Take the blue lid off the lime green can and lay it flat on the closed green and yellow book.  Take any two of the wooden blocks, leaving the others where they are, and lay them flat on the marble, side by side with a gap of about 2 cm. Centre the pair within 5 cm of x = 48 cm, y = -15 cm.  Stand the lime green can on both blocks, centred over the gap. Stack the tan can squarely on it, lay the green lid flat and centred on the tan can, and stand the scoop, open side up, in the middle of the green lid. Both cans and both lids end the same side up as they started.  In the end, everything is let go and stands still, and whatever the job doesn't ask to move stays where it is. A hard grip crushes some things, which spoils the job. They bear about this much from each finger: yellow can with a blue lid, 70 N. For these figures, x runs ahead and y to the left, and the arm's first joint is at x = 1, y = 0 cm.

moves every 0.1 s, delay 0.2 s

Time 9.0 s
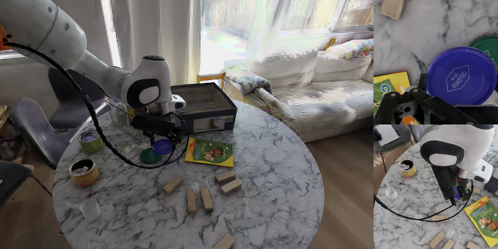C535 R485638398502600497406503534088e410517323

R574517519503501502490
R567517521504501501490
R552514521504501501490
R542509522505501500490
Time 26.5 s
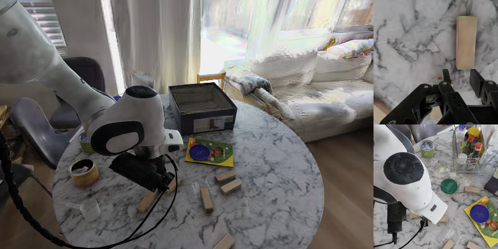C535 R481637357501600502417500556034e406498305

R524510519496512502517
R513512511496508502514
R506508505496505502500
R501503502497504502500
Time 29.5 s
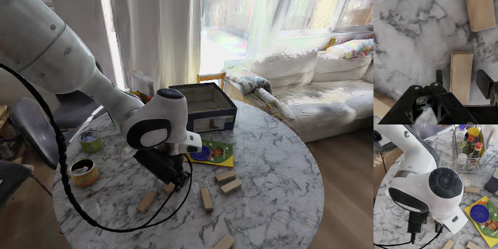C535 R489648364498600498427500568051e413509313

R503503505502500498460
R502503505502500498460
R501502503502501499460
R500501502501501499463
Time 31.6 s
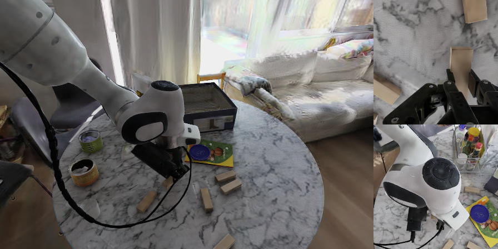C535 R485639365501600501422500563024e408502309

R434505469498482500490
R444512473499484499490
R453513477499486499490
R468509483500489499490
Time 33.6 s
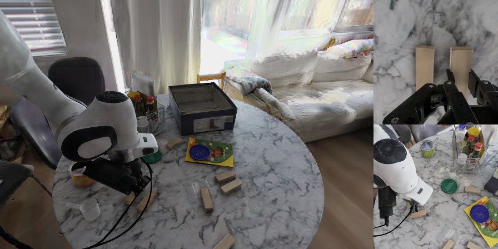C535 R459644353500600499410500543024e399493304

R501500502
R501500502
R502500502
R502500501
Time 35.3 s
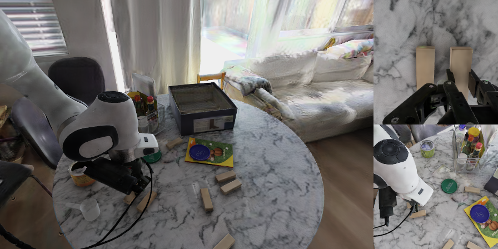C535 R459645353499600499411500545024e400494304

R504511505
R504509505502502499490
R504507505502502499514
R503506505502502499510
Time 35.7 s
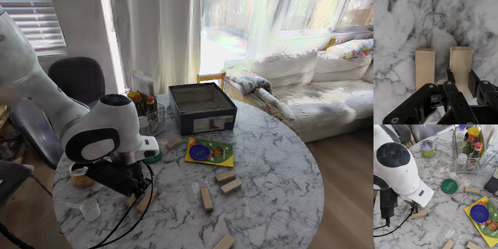C535 R459646353499600498411500545024e401494305

R503506505502502499510
R503506504502502499500
R503506504502502499500
R502505503
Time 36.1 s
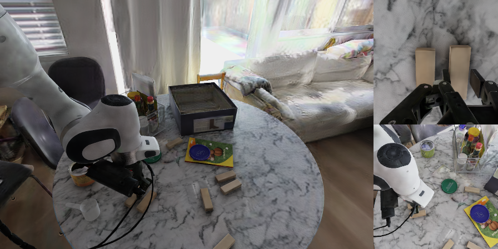C535 R460647353499600499411500545033e401495305

R501503502
R500501502
hold
R499498501
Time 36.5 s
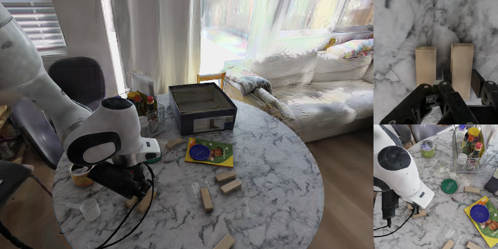C535 R460648354499600500412500547033e402496306

hold
R499493500
R499487499
R494477504
R487467508
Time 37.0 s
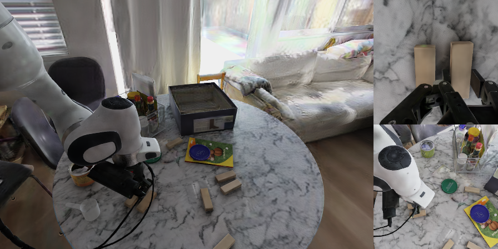C535 R461648355500600500412500547033e401495306

R471461520499499500500
R456459528498497501500
R442461535497496501500
R436465537497495501500
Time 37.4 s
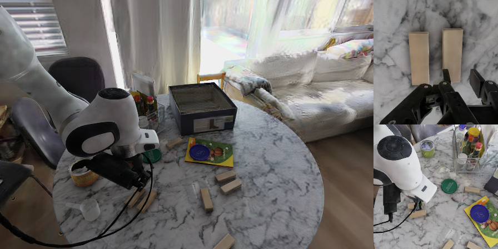C535 R458641362501600502412500547033e397493305

R435470536497496501540
R437473534497496500540
R439477532496496500540
R441479533496496500540
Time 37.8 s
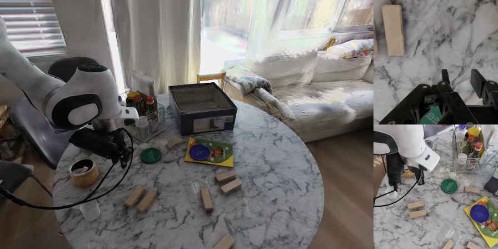C535 R439632379500600503410498543046e389489306

R442482535496496500534
R444484538496496499525
R446488540496496499515
R447492542496496499505
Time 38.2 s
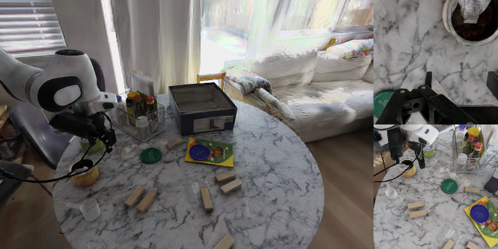C535 R420628392499600503408498540084e383488308

R454499538496496499500
R462505534496496499500
R475509523496497499500
R485510516495498499500
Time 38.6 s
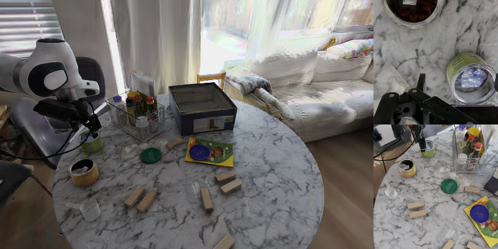C535 R401626407499600504407498536090e379490312

R495508506495499499500
R501505501496499499500
R503502498496499498500
R503500496496499498500
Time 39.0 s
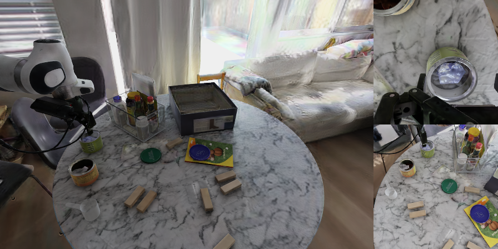C535 R398628411498600503407497536090e379492315

R503499495496499498500
R503500494496499498500
R502500496497499499500
R502500497
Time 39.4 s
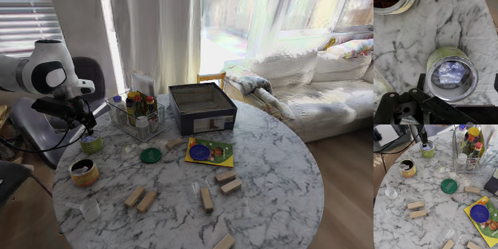C535 R399628410499600501406499535090e379492316

hold
hold
hold
hold
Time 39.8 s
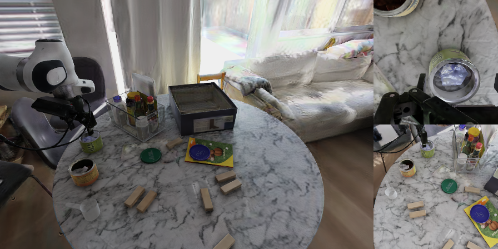C535 R399628409500600500406500535090e379492316

hold
R501509503
R502518505
R501526505
R501531506
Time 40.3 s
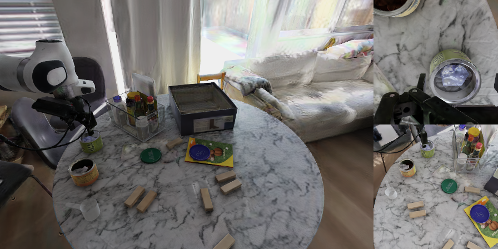C535 R399629409500600499406500535090e380493317

R501529507
R501525508
R502519510503501499500
R503515513503501499500
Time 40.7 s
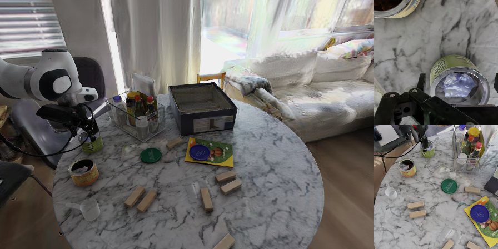C535 R399638409499600497406501534090e382497322

R503511515503501499500
R504509516503501500500
R505507517503500500500
R505506516503500500500
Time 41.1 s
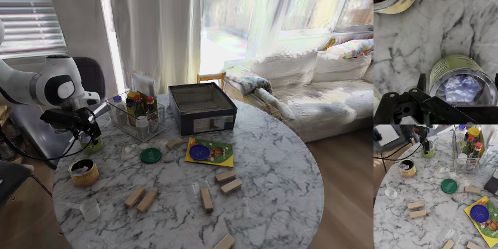C535 R400641412500600497406501535090e383499325

R504504515503500500500
R504503513
R503502510
R502501508
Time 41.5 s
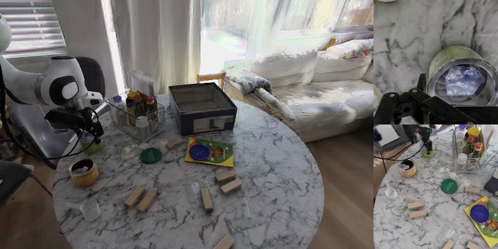C535 R401642414500600498406501535090e383501327

R501501505
R501501504
R500500503502500500471
R500500503502500500471
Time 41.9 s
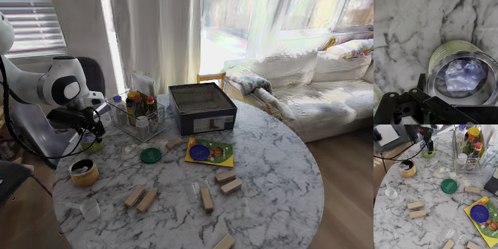C535 R402643416500600498406500535090e384502327

R500500503502500500473
R500501502501500500475
R500501502501500500475
R500500501501500500475
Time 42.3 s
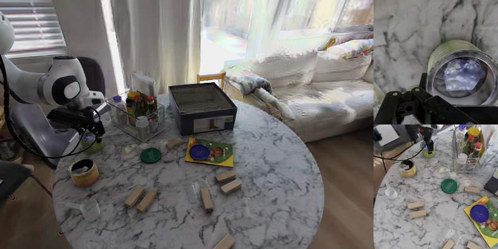C535 R402643416500600499406500535086e384502327

hold
hold
hold
hold
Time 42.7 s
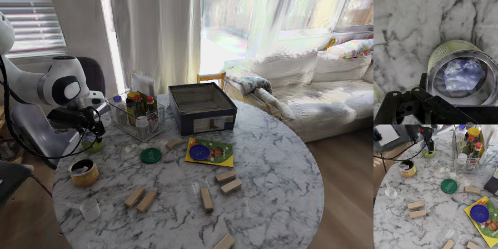C535 R402642417500600499406500535086e384502327

R500495499
R500490499
R511485499
R522480499500501500490
R539476487500504500490
R551475475499506501490
R557475460499508501490
R556477449498509502490
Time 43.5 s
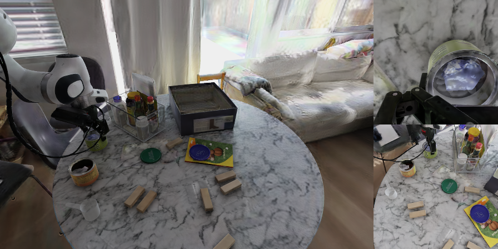C535 R411640416502600501408501539086e386501325

R551478441498509502490
R546479438498509503490
R542480437499508503490
R540482436499508502490
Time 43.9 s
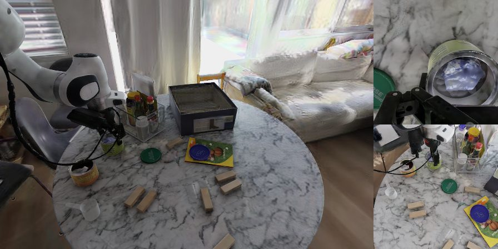C535 R431636404502600500412501548086e390498319

R538483435500508502490
R537485435500509502490
R536487435501509502490
R535488435501509501490
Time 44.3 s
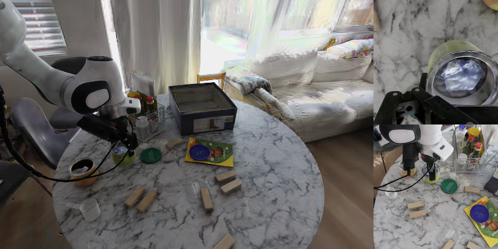C535 R448634384501600499418502557086e393494311

R533491435502509501490
R530493434502509501490
R523496440502507501490
R516497447502506501490
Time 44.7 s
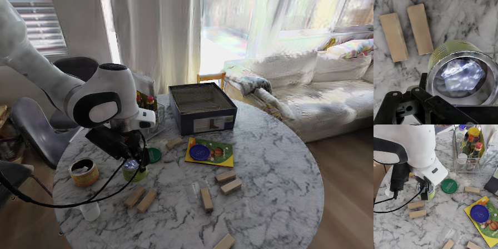C535 R462634365501600498424502565086e396492305

R507497461502504501490
R500497472
R495494484
R493492492
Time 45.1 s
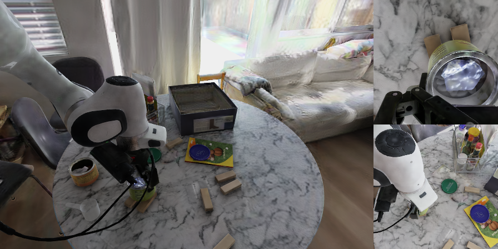C535 R467636353501600498427502569086e397491302

R493491496
R493490497
R494490497
R494491497
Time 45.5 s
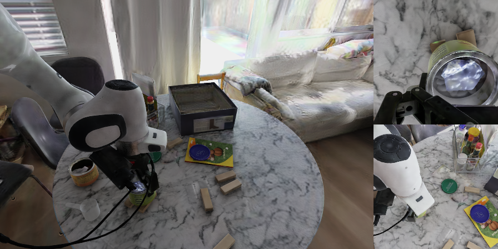C535 R467637352501600498428502569086e397491301

R494491497
R495494497
R497496498
hold
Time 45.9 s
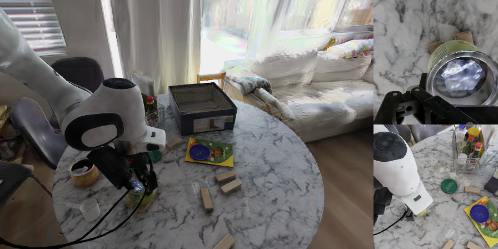C535 R465634351500600500427500569086e396490300

hold
R500502501
R501502501
R501502501
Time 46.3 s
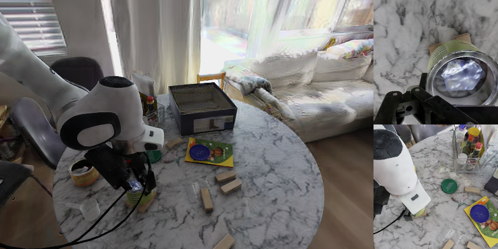C535 R465634351500600500427500569086e395489299

R501502501
R501502501
R501502501
R501502501
R501502501
R501502501
R501502501
R501501501
R502500502
R502500502
R502500501
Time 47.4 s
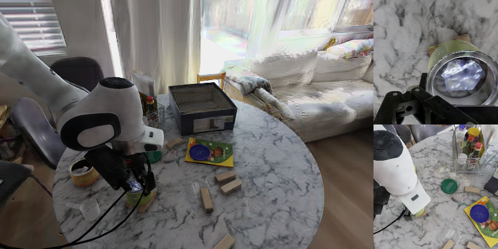C535 R465634351500600500427500569086e395489300

hold
hold
hold
hold
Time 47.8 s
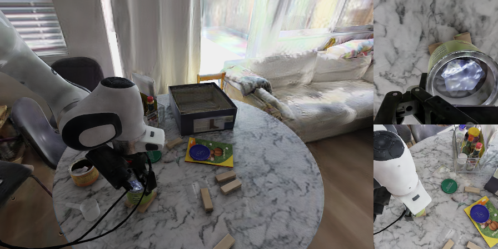C535 R465634351500600500427500569086e396490300

hold
R500504500
R501509501
R501512501
R502512502
R502511502
R503508503
R503505503
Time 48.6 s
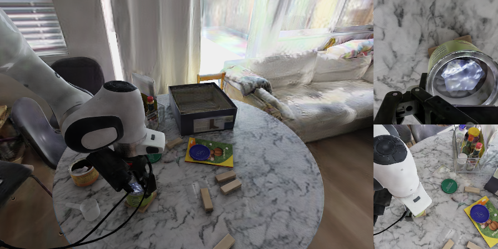C535 R465637351498600499427500569086e397491301

R503503503
R503502503
R503501503
R503501503501500498514
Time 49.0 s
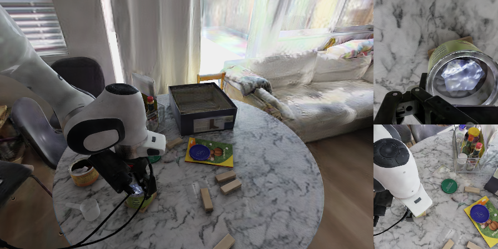C535 R465638351498600499427500569086e398491302

R502501503501500498505
R501501502501500499505
hold
hold
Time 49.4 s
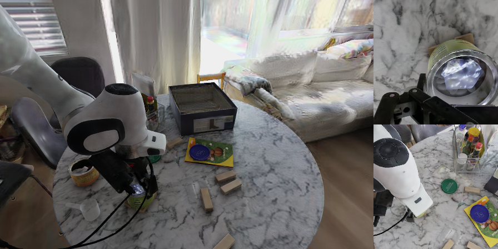C535 R466638352500600500427500569090e398492302

R499501499
R499501499
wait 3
R499494499
R499488499
R497475500
R494462500
R472460506499497500500
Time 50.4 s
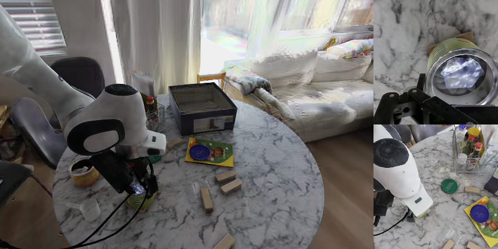C535 R466638352500600500427500569090e397491301

R448463510499495501500
R426472514498493501500
R414479514497492501500
R411484512497492501500
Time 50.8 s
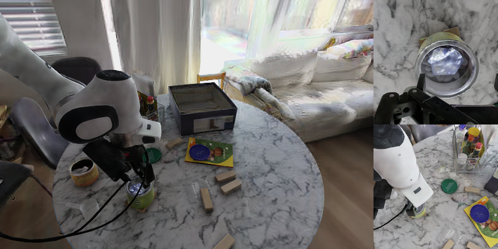C535 R458630357500600502425499566090e391487298

R414486510497492500500
R418489509498492499500
R421491510498492498500
R431494508499493498500
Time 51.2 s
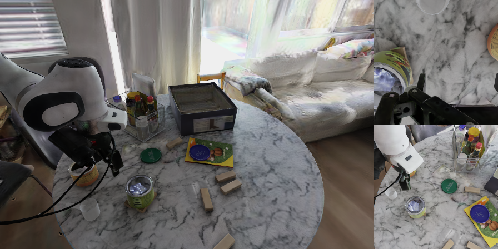C535 R432628365498600501419498558090e381483296

R441496507499494498500
R459497503499496498500
R472498501500498497500
R486497498
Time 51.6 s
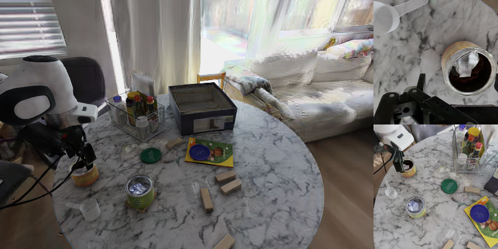C535 R411628369498600500414498552090e374481294

R494496496
R498495495
R500494495
R500494495
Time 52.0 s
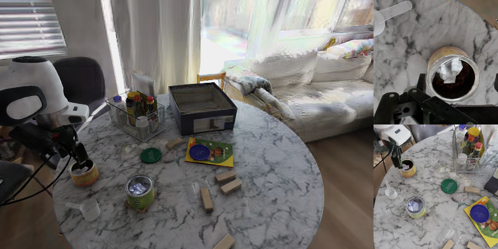C535 R408629370498600500414499551090e373481294

R499495496
R499497497
hold
hold
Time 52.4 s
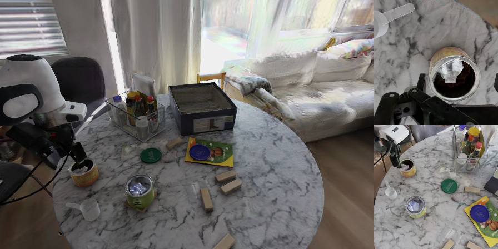C535 R408627369500600501414500551090e372481293

R501502500
R501502501
R501502501
R500502501
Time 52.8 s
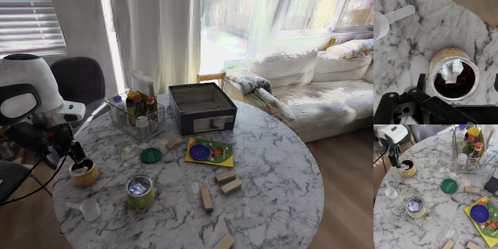C535 R408627368501600501414500552090e371480292

R500502501
R500502501
R500502501
R500502501
R500502501
R500501502
R501500502
R501500502
R501499502
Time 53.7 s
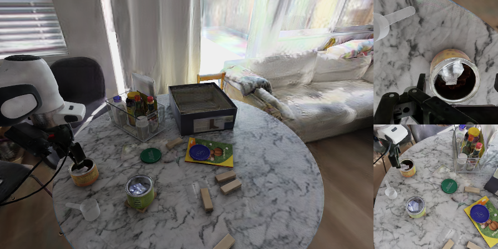C535 R408627368500600500414500552090e372480292

R501499502
hold
hold
hold
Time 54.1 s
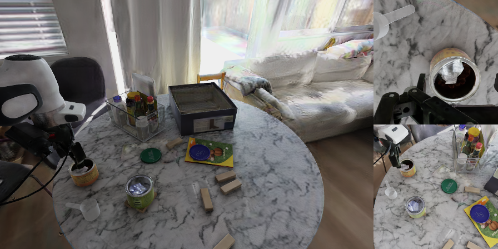C535 R408627369500600500414500552090e372481293

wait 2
R500510501
R501520502
R501528503
R502532504
R503530505
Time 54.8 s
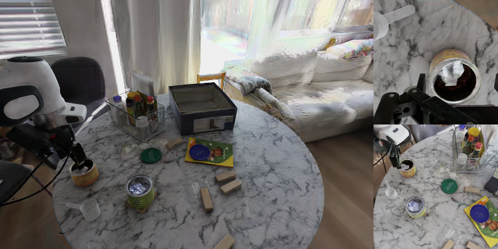C535 R408630368500600499414501550090e374482295

R503527506
R504521509
R505516511
R505512513
